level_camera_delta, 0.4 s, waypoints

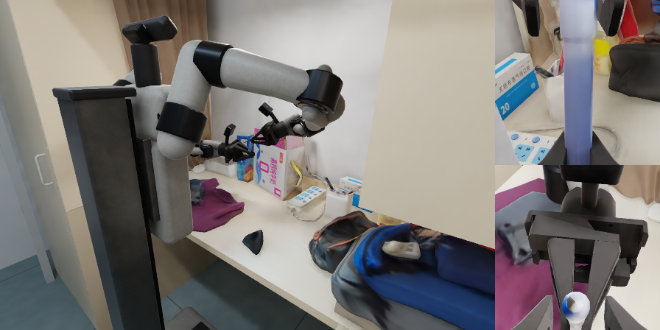R 27 242 947, -84 40 37, 32 -17 93, 25. L 15 307 961, 91 4 -42, -42 14 -89, 8. Camera 526, 0 34 94, 100 0 0

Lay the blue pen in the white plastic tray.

R583492472478539471501 L412516582516484542492
